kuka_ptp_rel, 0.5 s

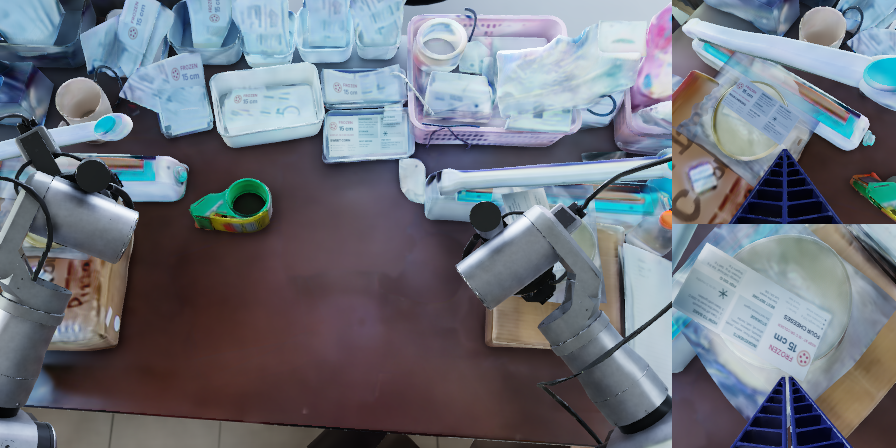R joints -49 -36 34 -84 -28 96 -6, 467 -268 109, 26 -33 -91, -74 -68 3, 5. L joints -43 45 -17 -80 20 83 36, 544 417 179, 47 40 -79, 59 -80 -5, 0. Camera 194 12 1028, 35 1 -94, 4 -100 0

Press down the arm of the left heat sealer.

R: PTP_REL {A1 -0.09, A2 -0.06, A3 0.19, A4 0.06, A5 -0.10, A6 -0.10, A7 0.06}
R: GRIP(0.0)
L: PTP_REL {A1 -6.96, A2 0.35, A3 0.37, A4 4.74, A5 3.76, A6 -1.17, A7 6.72}
